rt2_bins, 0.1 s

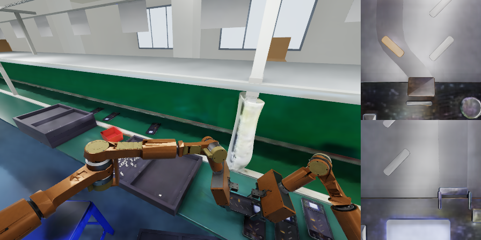R 552 -277 69, 12 44 -89, 96 -29 -1, 82. L 579 -186 81, -10 -35 -93, -96 29 0, 79. Base. Camera 201 2 660, 88 1 -48, 0 -100 -2

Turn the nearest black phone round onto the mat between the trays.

0 127 124 133 128 128 128 0 128 128 128 128 128 128 138 128 128 128
